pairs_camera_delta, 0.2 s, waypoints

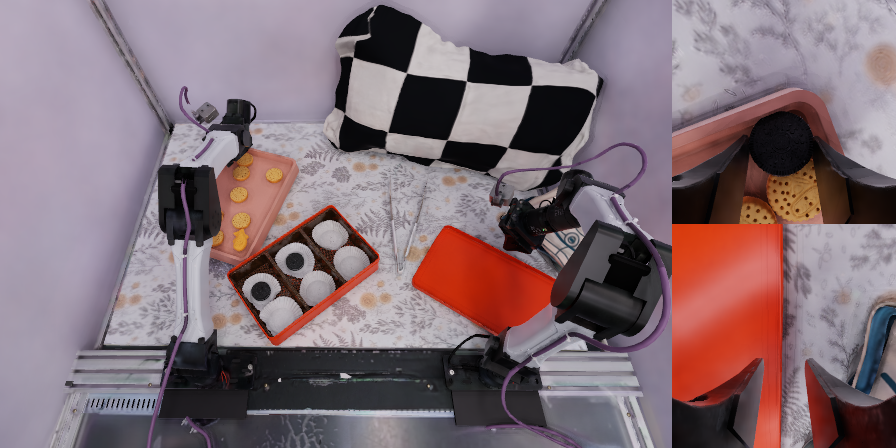R 417 39 877, -40 20 90, 55 -73 40, 34. L -309 -210 1071, -50 -14 85, 64 -72 26, 44. Camera 857, -2 -51 -86

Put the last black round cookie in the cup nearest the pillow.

R: position x=+0 y=+0 z=+0 grip=-1 | L: position x=+0 y=-1 z=-2 rotation rx=+0.0 ry=+0.1 rz=+0.0 grip=-7
